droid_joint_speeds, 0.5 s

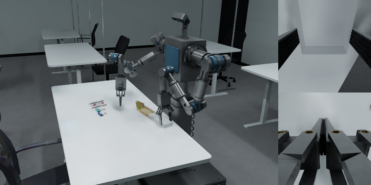R joints 150 -81 -123 -84 44 124 -32, 421 -181 65, 6 5 -100, 95 -29 4, 0. L joints -86 -110 165 -118 16 145 15, 194 152 20, -4 16 -99, -98 -19 1, 73. Camera 951 1673 861, -32 -88 -34, -94 35 0

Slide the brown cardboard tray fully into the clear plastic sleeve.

[-0.13, 0.18, -0.21, -0.52, 0.37, 0.13, -0.41, 1.00, 0.00, 0.00, 0.00, 0.00, 0.00, 0.00, 0.00, 0.31]
